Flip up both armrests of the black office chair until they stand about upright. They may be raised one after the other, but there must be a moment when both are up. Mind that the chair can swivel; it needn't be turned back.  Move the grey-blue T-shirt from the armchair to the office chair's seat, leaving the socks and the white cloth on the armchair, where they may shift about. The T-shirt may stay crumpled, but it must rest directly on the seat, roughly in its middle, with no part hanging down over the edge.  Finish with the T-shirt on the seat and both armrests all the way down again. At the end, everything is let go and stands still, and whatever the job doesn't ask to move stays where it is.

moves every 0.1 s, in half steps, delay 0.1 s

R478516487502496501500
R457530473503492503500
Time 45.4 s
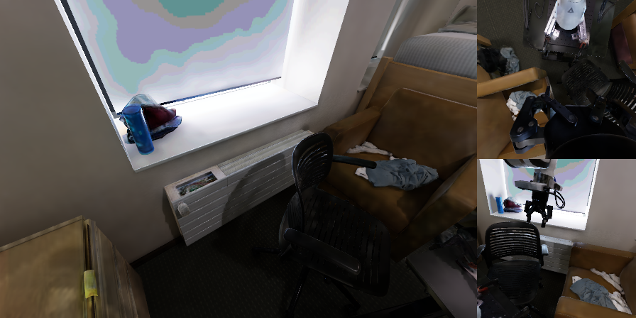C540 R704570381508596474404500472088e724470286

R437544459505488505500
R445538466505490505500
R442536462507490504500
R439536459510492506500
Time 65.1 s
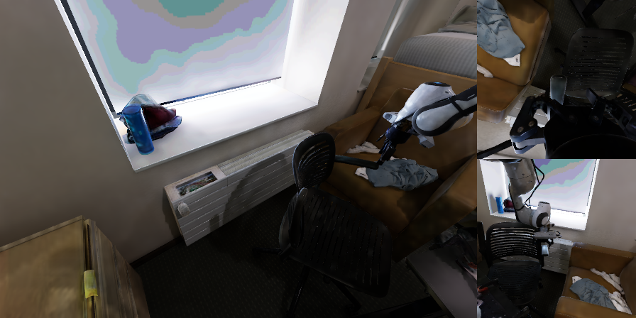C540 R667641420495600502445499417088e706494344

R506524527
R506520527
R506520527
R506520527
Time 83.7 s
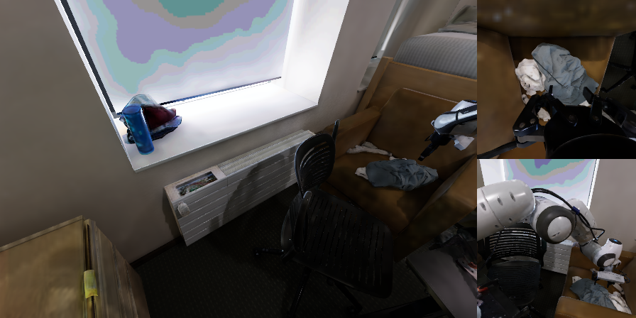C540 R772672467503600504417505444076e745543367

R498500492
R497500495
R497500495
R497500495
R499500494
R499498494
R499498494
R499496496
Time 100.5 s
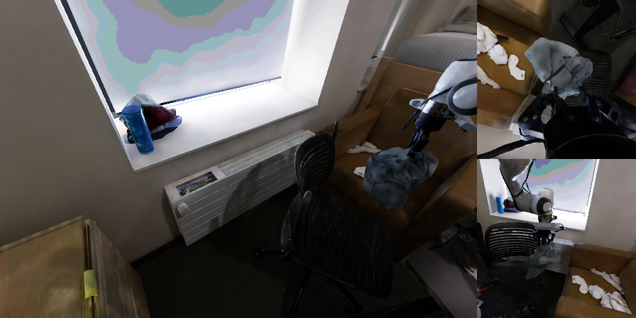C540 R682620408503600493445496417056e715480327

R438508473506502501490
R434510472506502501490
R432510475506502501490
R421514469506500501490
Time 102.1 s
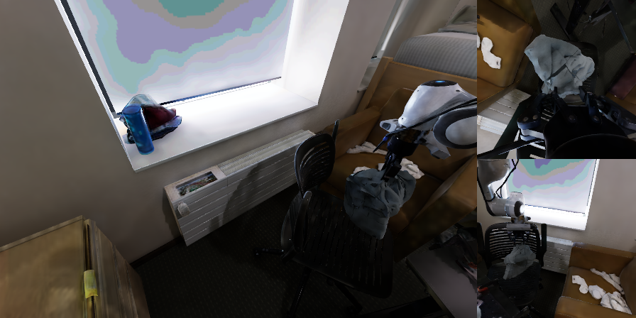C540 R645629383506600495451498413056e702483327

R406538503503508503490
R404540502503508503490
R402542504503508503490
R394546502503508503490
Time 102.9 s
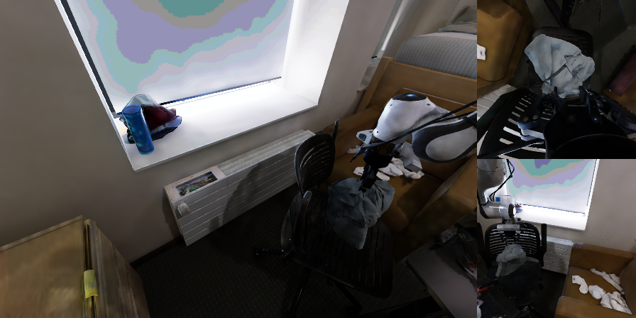C540 R624637376505600495451498413056e692490332

R411544504503508503490
R410548502502508501490
R408550503502508501490
R400554501502508501490
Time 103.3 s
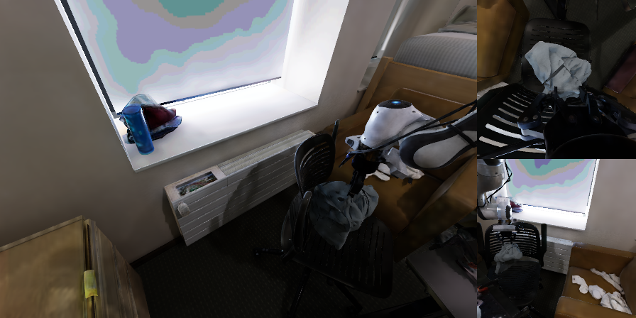C540 R613641373504600495451498413056e686495334

R415548503502506500490
R421562504504506499490
R427574505503508497490
R434574507503508497490
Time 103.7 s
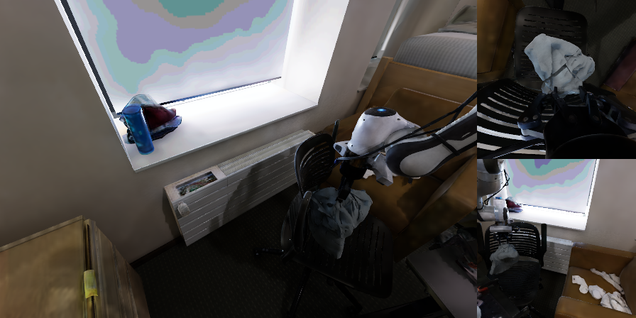C540 R603646370503600495451497413056e680501336

R456590512501508498490
R477602518502508500490
R487590524504508499490
R510586526504508501490
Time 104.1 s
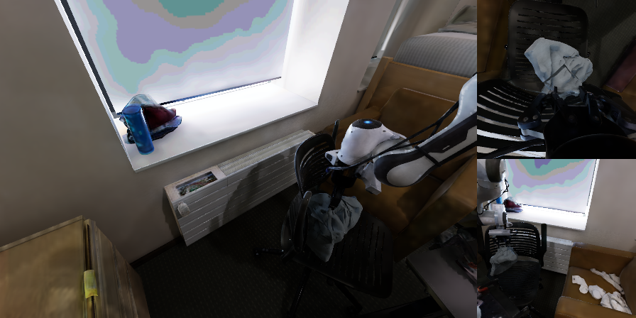C540 R600655368505600494451497413056e675508338

R527580527504506501490
R524564523504506501490
R539564520505506503490
R553564516505506503490
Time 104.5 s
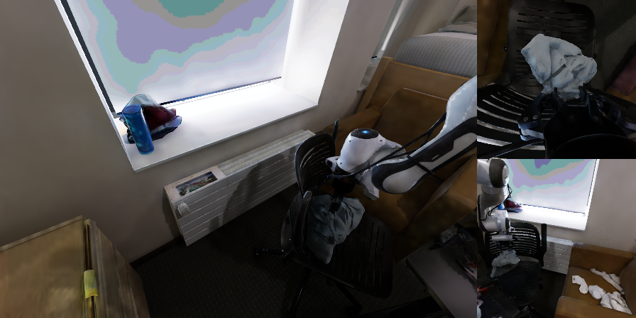C540 R605664370505600495450498413056e673513341

R548558511503504503490
R556564512
R560566513
R547560509
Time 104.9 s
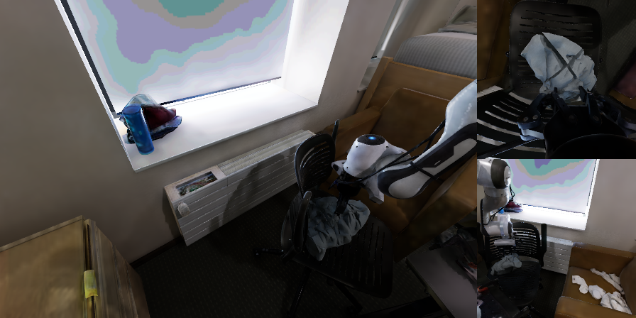C540 R613669372505600496450499414056e674514342

R553568508
R559574507
R549568507
R555576506
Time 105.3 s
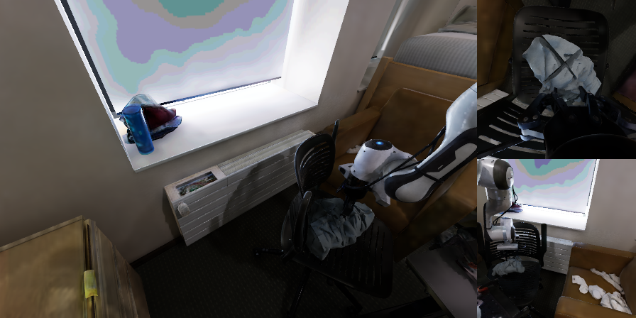C540 R623675373505600496449499414056e676515345

R557582505
R542574505
R540576505
R530574507
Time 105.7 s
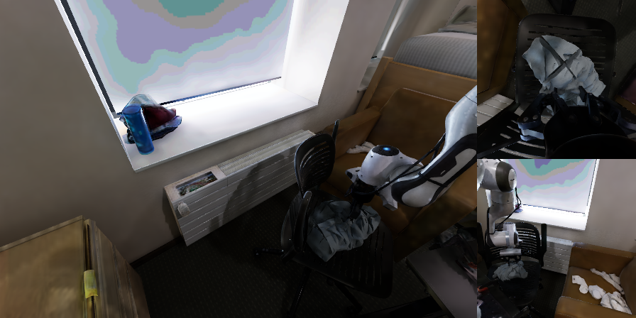C540 R632681373506600495449499414056e677518347

R525570509501502506490
R509560510504502507490
R501554512504500507490
R501548514503500505490
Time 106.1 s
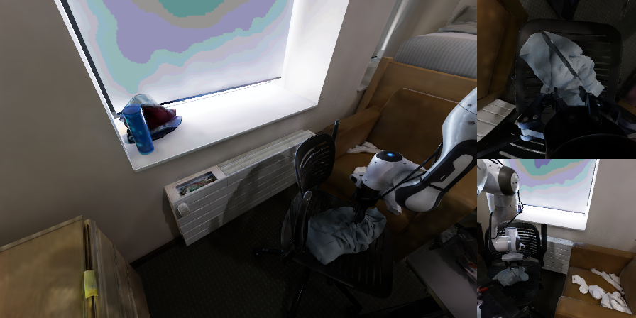C540 R638687372506600494448498414056e677521349

R506544519
R507540523
R507540523505500505490
R507538523505500505490
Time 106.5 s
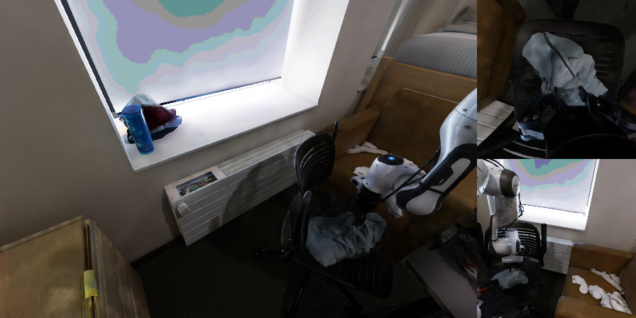C540 R640690372506600494448498414055e677523350

R509538522
R509538522
R505534523503500503533
R501528522503500503533
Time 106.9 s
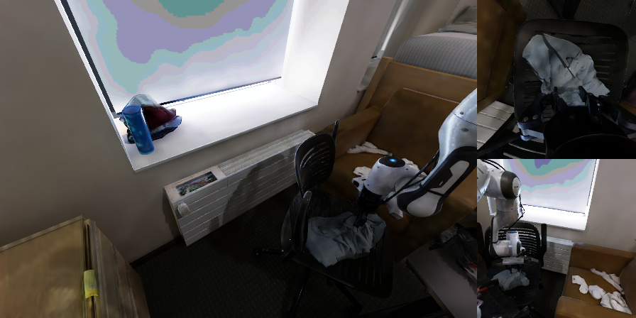C540 R642692372505600494449498414055e677525350

R497526523503500503533
R495524522505500503525
R494524520503500503516
R496524519503500503508
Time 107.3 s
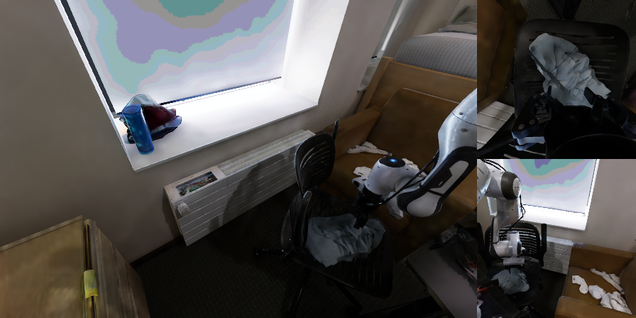C540 R642692372505600495449498414085e677526351

R498524517
R501520512
R500512508
R499504504
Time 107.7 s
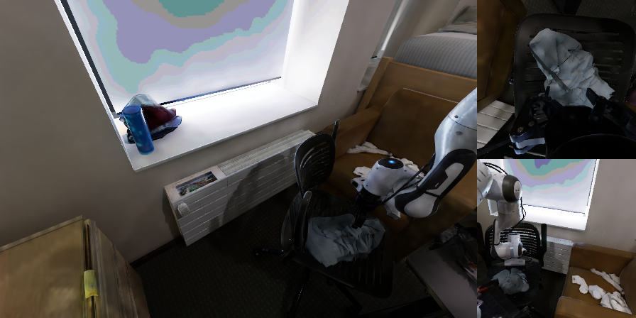C540 R642696374504600496449498414089e677528352

hold
R500494500
R501494498
R501494498
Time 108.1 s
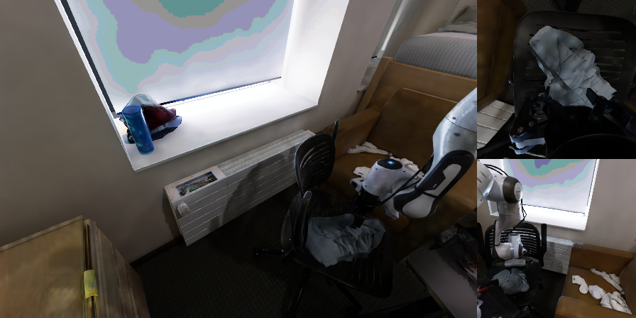C540 R641696375503600496449498414089e677529352

R501494498
R501494498
R501494498
R501494498
R501494498
R501494498
R501494498
R503494495
R503496495
R503496495
R503498495
hold
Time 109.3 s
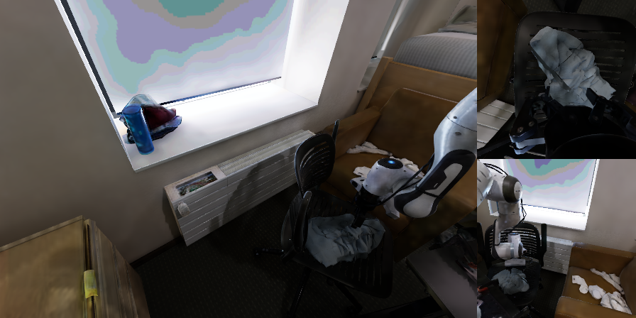C540 R641695375503600496449498414089e677529352

hold
hold
hold
R498452500
R498404500
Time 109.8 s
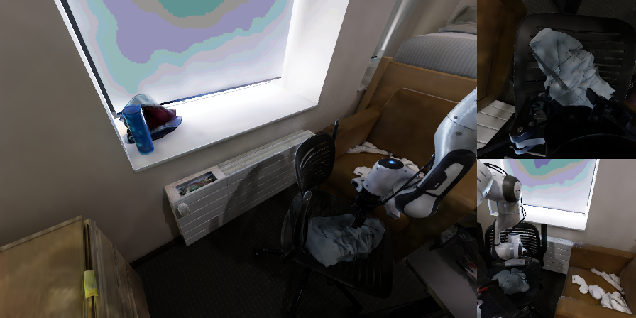C540 R642695374504600496449498414089e677527352

R495358497
R494330491
R477328472
R461338456
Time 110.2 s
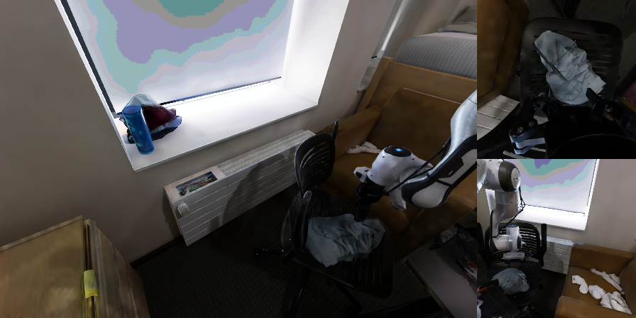C540 R638678375502600497449499414089e681515348

R436360437
R417380425500504498500
R406394421500506498500
R399402421500508498500
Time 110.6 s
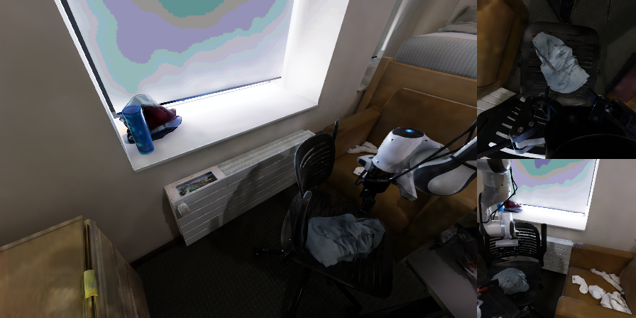C540 R628657368502600497452499412089e685499338

R396402424500510498500
R393402428500510498500
R388402434500510498500
R384400435500508500500
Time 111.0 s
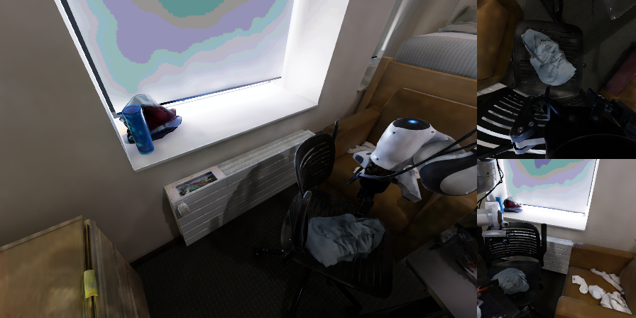C540 R613643356503600498452499412089e684492328

R380402434500508500500
R379402432500508500500
R379404430498510500500
R376404428498510500500
